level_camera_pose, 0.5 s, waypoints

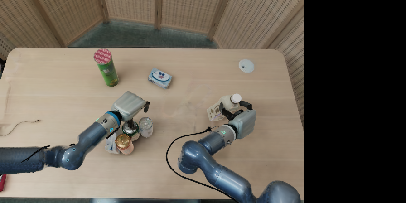R 278 708 274, -20 30 93, 98 7 19, 55, tips -19 88 124, -35 134 140, -38 86 86, -50 82 73, -63 83 57. L -46 744 229, 37 91 -21, 49 1 87, 61, tips -2 83 130, 11 140 143, 18 81 83, 34 79 73, 50 86 61. Camera 910, 0 93 37, 100 0 0
R569677319480530593598507519055t500500500i500500500m500500500r500500500l500500500 L489686307537591479549501587061t500500500i500500500m500500500r500500500l500500500

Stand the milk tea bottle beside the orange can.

R570676319480529594598507519009 L489686307537591479549501587068
